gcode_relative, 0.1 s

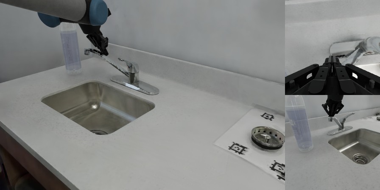R 756 231 130, 42 -7 -91, -17 -98 0, 1. Camera 80 -487 404, 71 55 -44, 61 -79 0

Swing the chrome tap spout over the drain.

G91 G1 X-5.6 Y-2.5 Z0.2 A0.0 B0.0 C0.0 S0.0
